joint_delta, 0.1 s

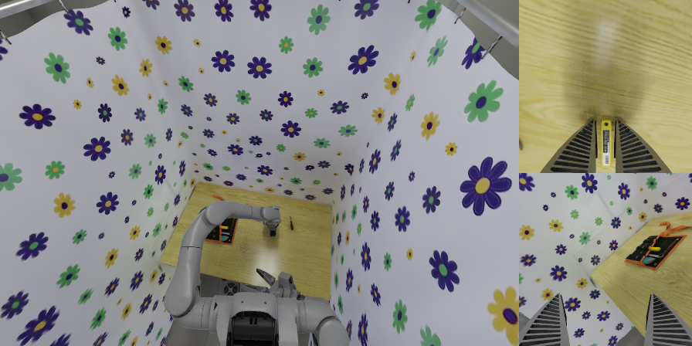R joints -143 4 9 -166 5 -43 66, 169 31 185, 40 87 -30, 65 -50 -57, 119. L joints -30 1 128 -86 4 3 -53, 526 -65 18, 31 3 -95, -7 100 1, 26. Camera -62 -25 1293, 62 2 -79, 3 -100 -1

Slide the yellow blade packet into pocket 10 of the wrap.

L499506501490503508507496
